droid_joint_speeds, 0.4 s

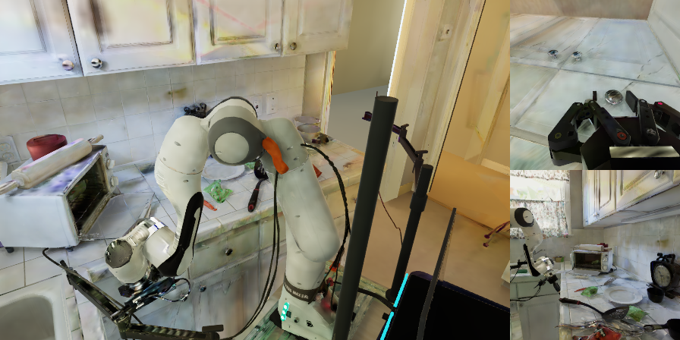R joints 43 22 -6 -134 -58 145 109, 439 246 -137, 35 -37 -86, 34 91 -25, 56. Camera -324 661 721, 54 -70 -47, -79 -61 0

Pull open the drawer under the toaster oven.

[-0.01, 0.00, 0.02, 0.01, 0.00, -0.01, 0.00, 0.36]
